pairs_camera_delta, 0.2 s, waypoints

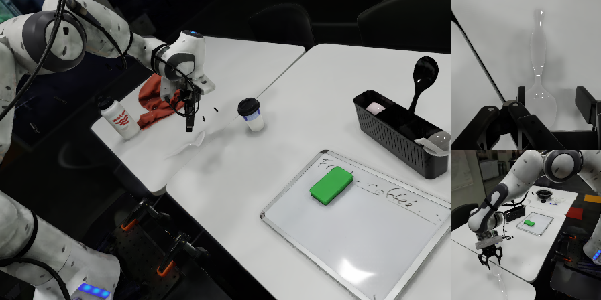R -138 -94 1141, -11 77 63, -13 -64 76, 58. Camera 681, -41 -66 -63

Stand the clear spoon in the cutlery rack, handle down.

position x=-1 y=+25 z=+15 rotation rx=+0.7 ry=+1.6 rz=+0.8 grip=-18
